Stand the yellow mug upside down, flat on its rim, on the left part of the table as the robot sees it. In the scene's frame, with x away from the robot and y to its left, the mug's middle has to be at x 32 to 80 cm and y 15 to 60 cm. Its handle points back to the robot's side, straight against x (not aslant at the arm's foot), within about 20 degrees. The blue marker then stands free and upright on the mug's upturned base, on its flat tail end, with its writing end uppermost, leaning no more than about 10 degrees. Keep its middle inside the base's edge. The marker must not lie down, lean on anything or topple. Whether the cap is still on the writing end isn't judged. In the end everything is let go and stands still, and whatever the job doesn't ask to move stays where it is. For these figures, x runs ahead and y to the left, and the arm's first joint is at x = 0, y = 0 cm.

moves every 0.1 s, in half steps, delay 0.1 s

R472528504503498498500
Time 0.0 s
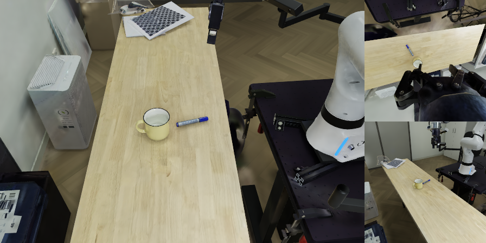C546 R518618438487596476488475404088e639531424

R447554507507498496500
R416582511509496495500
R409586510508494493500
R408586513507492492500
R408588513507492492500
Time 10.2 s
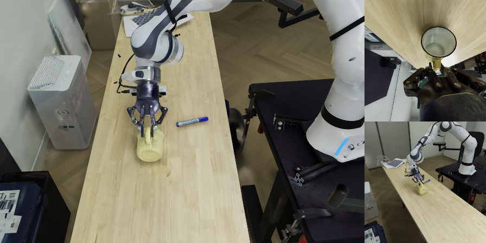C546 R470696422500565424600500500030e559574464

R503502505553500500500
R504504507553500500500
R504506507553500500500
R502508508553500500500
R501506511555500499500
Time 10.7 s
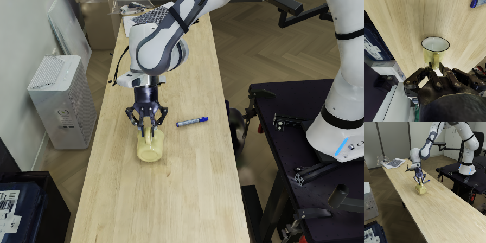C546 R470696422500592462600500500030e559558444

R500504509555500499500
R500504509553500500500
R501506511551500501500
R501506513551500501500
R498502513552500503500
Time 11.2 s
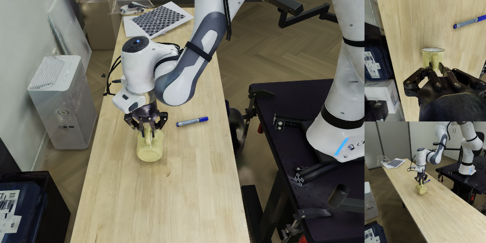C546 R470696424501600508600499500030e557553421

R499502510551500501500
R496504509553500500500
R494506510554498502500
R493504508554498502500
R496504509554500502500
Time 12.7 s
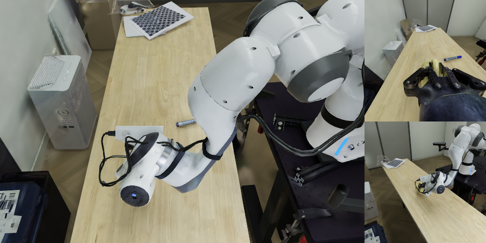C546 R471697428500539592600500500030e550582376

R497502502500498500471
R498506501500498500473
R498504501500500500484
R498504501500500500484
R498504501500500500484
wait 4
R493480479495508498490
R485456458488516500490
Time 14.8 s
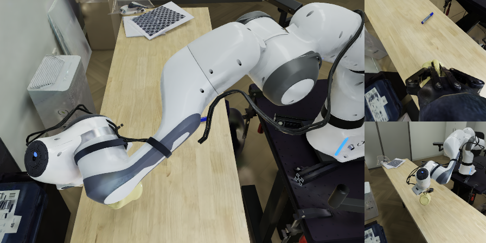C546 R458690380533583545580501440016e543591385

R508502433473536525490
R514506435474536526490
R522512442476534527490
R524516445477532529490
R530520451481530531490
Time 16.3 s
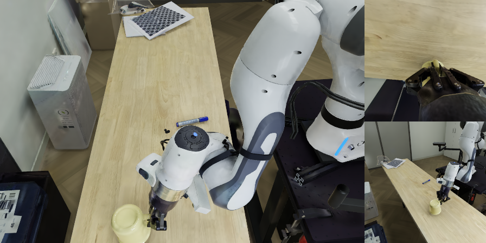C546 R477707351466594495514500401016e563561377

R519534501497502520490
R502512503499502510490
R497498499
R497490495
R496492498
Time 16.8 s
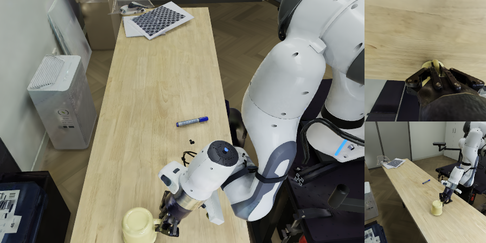C546 R481713351455589495512500401016e564568369

R496494500
R497494499
R497496499
hold
hold
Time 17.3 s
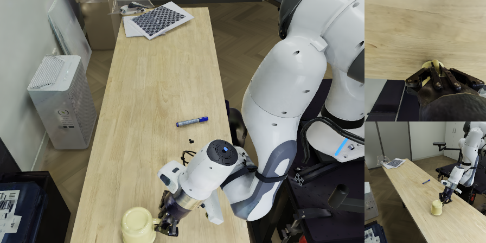C546 R480713351455589495512500401016e564568369

hold
R500504500
R500510500
R500514500
R499516498
R498514497
R499514498
R500518500
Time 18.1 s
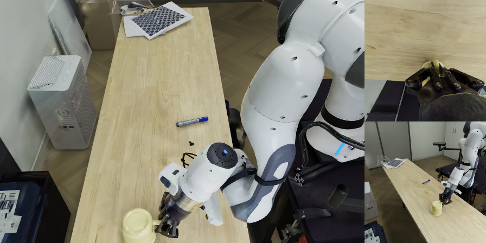C546 R480715351455589495512501401016e563569368

R500500500
hold
hold
hold
hold
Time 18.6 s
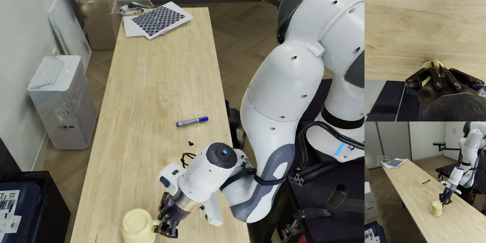C546 R480715351455589495511501401016e563569368

hold
R500500500499500503533
R499500498499500503533
R510478501498500501540
R524456505499500498535
R531434510501500497525
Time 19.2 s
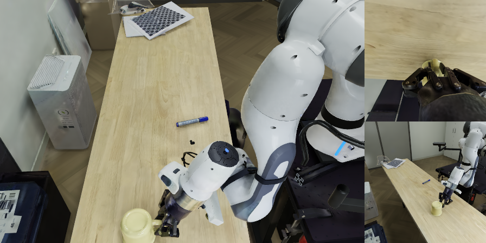C546 R481712351454589494512500401040e564567369

R530434517501500497516
R530430536502498496506
R531422556503496494500
R536418583502496487500
R535424595501494486500
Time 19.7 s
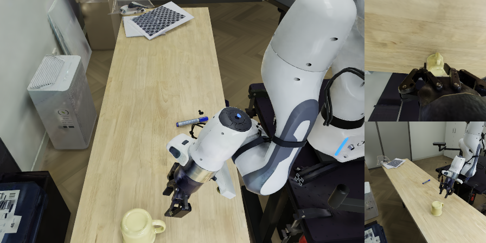C546 R488693360457590495513500401060e574549380

R533442615503494485500
R533454615503494485500
R532466613501492486495
R527470618502492487495
R530482626502494487495
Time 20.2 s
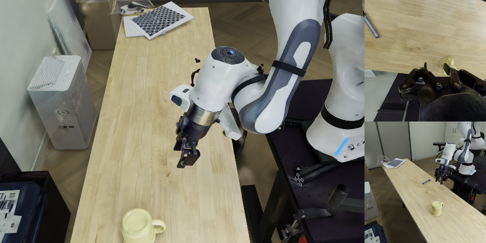C546 R496679390470595494519500402057e585534406

R529486621502494487500
R528498615502494487500
R527504620502496487500
R526512623502496487500
R522516621501494490500
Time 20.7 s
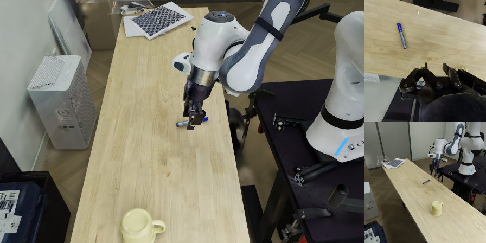C546 R503678423481598496523500403054e591531418

R522532616501494490500
R521544614501496490500
R517564607502496492500
R512574599502496492500
R507600569
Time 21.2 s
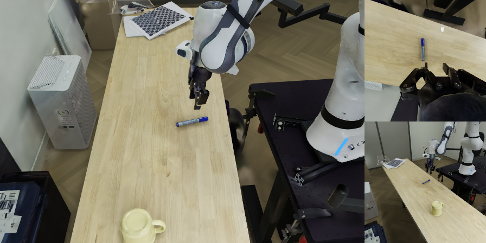C546 R509688453489599497527500404054e582536425

R499614547
R496574518
R497522506
R494484494
R503494494
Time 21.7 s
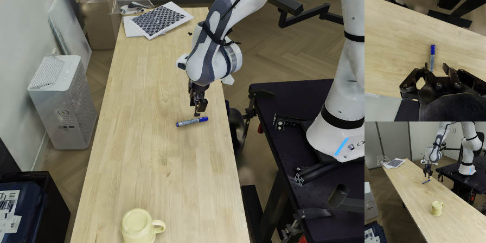C546 R509705462490599497528500404054e566546433

R505506502
R501504502
hold
hold
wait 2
R497534502501498497488
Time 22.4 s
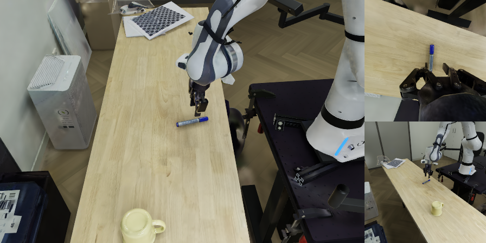C546 R510705462490599497528500404054e566547433

R491566505502496496488
R488576507501496497491
R489560504
R492530502
R494522501
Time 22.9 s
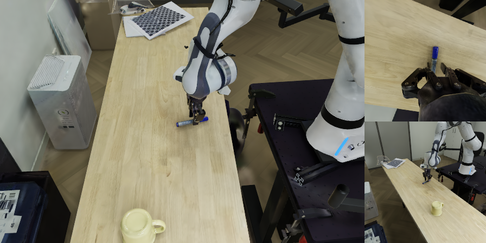C546 R509719462493600497530499405042e557556437

R496514498
R497504499
R498498501501500502460
R498498501501500502460
R499498498501500502461
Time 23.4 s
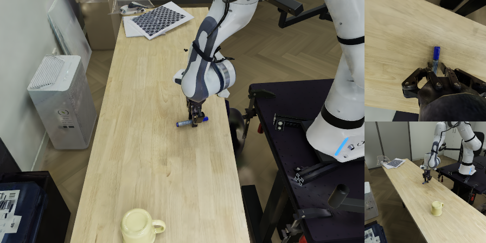C546 R508721463493600497530500405035e556558439

R499500498500500500471
R500500500500500500481
R500500500500500500483
R500500500500500500483
R497460495500502500483
R494420490
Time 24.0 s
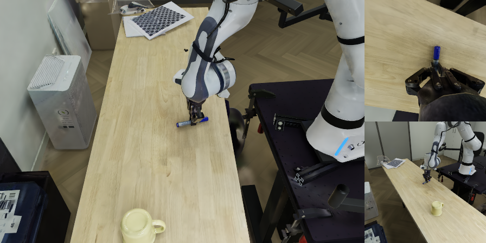C546 R508720462492600498530500405017e557557437

R492398470500508496490
R493412458501514490490
R491438455505516481490
R486446455506520478490
R485448453505524476490
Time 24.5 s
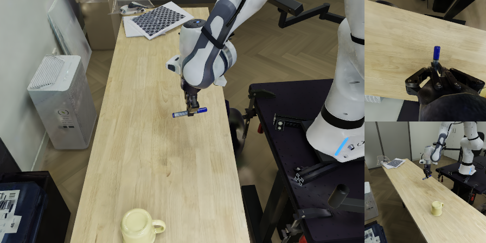C546 R505700453500600499519499402017e566544421

R484452452505526476490
R483456445502530471490
R477458439501532469490
R473462435499534466490
R473468432499536466490
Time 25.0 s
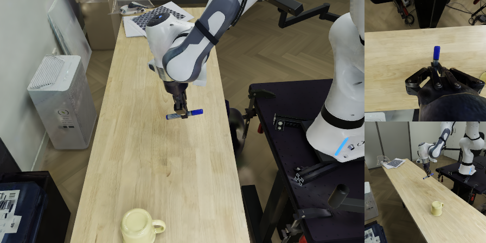C546 R500687437524597497492499400017e567544411

R470472427494536464490
R470472427492538465490
R469476428489538465490
R469478425487538468490
R468482424485538469490
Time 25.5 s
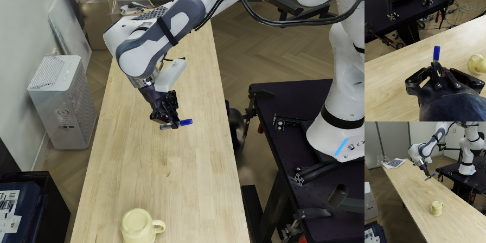C546 R493680417548584477457500410017e556554408

R469484425483538470490
R468486424479538471490
R468488424477538472490
R468490424476538474490
R467490422476538477490
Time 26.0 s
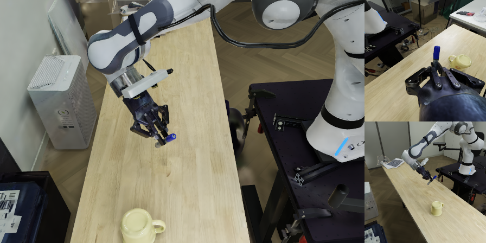C546 R486676396554563444428500431017e546567413

R468494419474538478490
R469496421472538479490
R467500417471538482490
R468502415471538484490
R466508411470538487490
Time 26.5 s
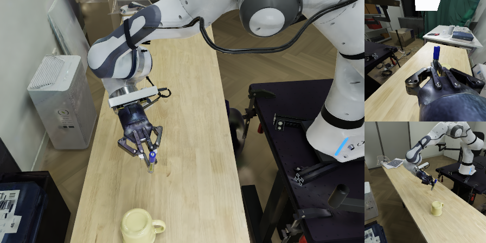C546 R477674374537535414408500460017e542574417

R465512410469538490490
R464522408473534492490
R465530405476528495490
R474534434489514497490
R486536467
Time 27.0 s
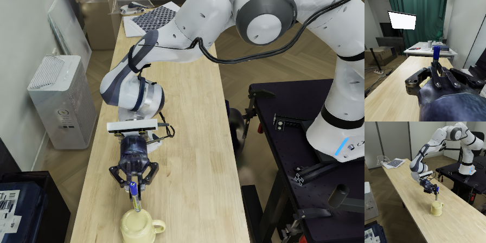C546 R468678351511509401401500489017e539581417

R493516495
R497506499
R503504501
hold
hold
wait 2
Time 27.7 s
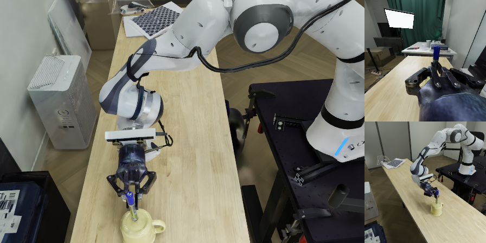C546 R467681348511509401401500489017e538585415

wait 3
R499504498
R499508498
R500510500
R500510500
R498510501
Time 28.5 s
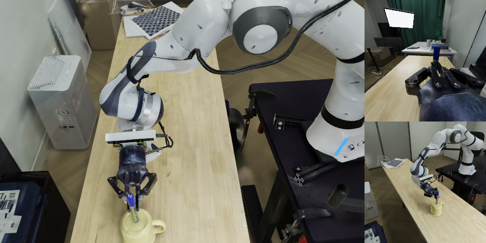C546 R467683348511510401401501489017e538586415

R500510500
R500512500
R500516500
R500500500
R500500500500500500490
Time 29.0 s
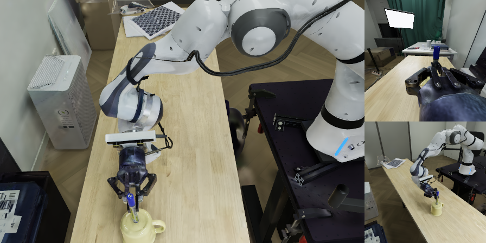C546 R467684348511508401401501489017e537587416

hold
hold
hold
hold
R500500500500500500532
R500500500500500500532
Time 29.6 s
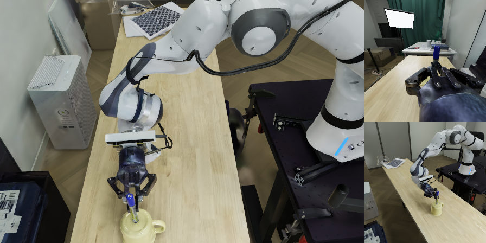C546 R467684348511509401401501489017e537587416

R499494519500500500532
R497486539500500500522
R493474566498500501538
R491468578500500500528
R493466585500498500539
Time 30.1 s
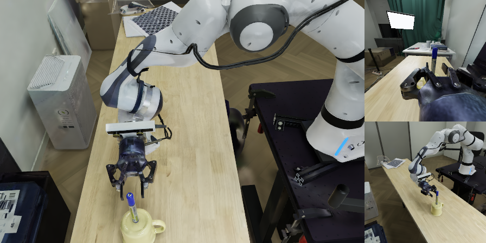C546 R466681358511508401401500489053e538586420

R492466583500498500533
R496480546500500500523
R500496512500500500514
R504504486502498499505
R498502492
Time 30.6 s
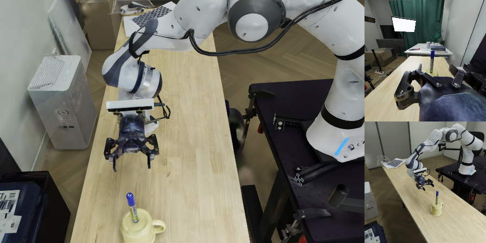C546 R465676371511508401401500489088e539584426

R497498502
R498498504
hold
hold
hold
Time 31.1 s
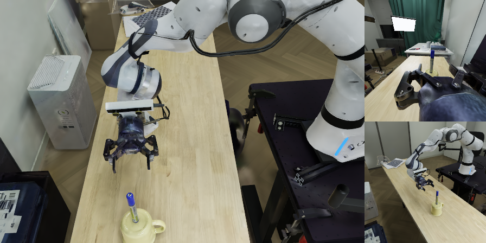C546 R464676371511508401401501489088e539584426

hold
hold
hold
hold
hold
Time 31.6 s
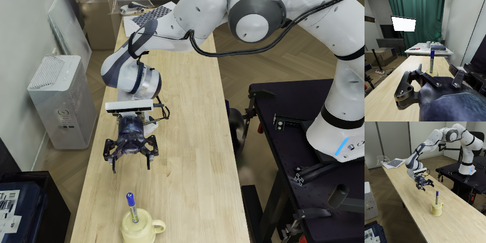C546 R464676371511508401401501489088e539584426

hold
hold
hold
hold
hold
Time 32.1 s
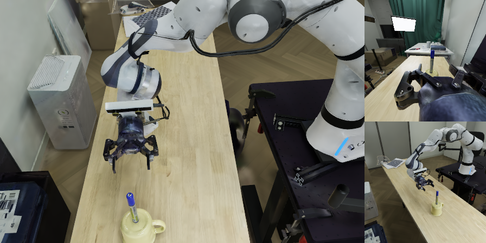C546 R464676371511508401401501489088e539584425

done
